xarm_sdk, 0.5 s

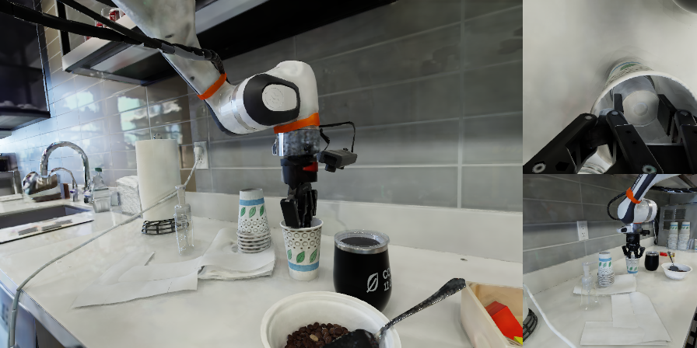R 553 -1 85, 0 0 -100, -97 -24 0, 33. Camera 130 -317 268, 70 71 -9, 71 -71 -6
arm.set_servo_cartesian([553.0, -0.5, 85.0, 179.8, -0.2, -76.2])
arm.set_gripper_position(334)

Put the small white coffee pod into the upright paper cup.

arm.set_servo_cartesian([552.1, 1.6, 85.5, 180.1, 0.1, -76.2])
arm.set_gripper_position(0)
